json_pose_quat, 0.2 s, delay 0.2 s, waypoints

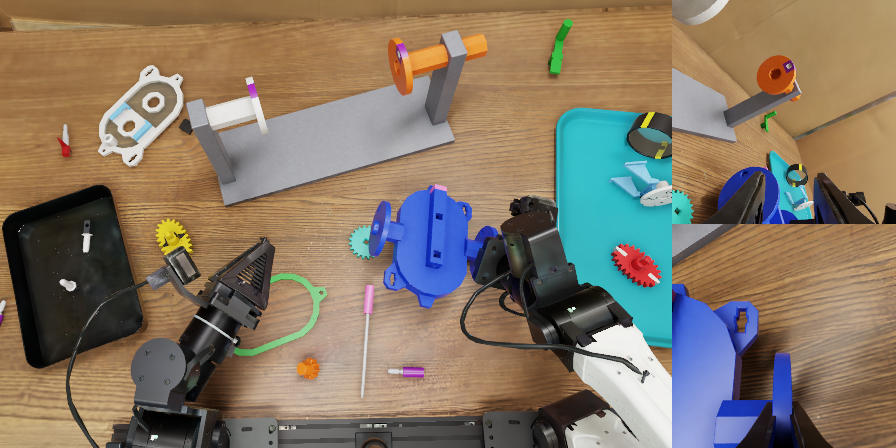R 268 -177 104, 60 8 -79, -18 -95 -24, 8. L 230 149 227, 86 -50 0, -24 -41 88, 25. Camera 30 42 908, 33 2 -94, -2 -100 -2
{"right": {"position": [0.268, -0.177, 0.104], "rotation": [0.085, -0.939, 0.126, -0.309], "gripper": 0.008}, "left": {"position": [0.230, 0.149, 0.227], "rotation": [0.507, 0.682, 0.191, 0.491], "gripper": 0.025}}

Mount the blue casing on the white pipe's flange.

{"right": {"position": [0.301, -0.056, 0.175], "rotation": [0.416, -0.866, 0.153, -0.234], "gripper": 0.000}, "left": {"position": [0.197, 0.095, 0.266], "rotation": [0.694, 0.635, 0.248, 0.229], "gripper": 0.024}}
